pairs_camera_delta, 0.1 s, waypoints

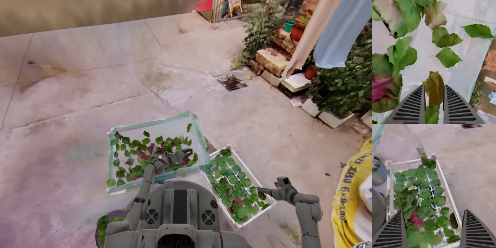R 523 402 1123, -16 10 98, 97 -18 17, 119. L 38 228 1439, 69 -17 70, 16 -91 -38, 39. Camera 1695, 1 -64 -77

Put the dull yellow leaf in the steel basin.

R: position x=+1 y=-1 z=+0 rotation rx=+0.4 ry=+0.0 rz=+0.2 grip=-1 | L: position x=-4 y=+1 z=-1 rotation rx=+0.3 ry=-0.4 rz=+0.2 grip=-2
